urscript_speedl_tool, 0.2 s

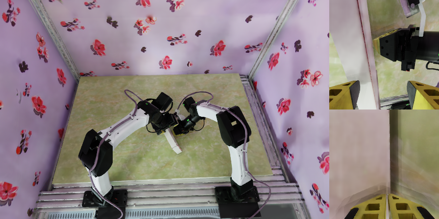R 64 958 465, -63 72 -29, 65 70 30, 0. L 29 832 442, 41 90 15, 84 -43 33, 54. Camera 986, 1 84 55, 100 -1 0

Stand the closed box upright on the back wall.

speedl(in_tool([-0.001, -0.008, 0.002, -0.01, -0.03, -0.02]), a=5) # right
rq_move(255) # right
speedl(in_tool([0.002, -0.001, 0.000, -0.01, -0.01, -0.01]), a=5) # left
rq_move(107) # left
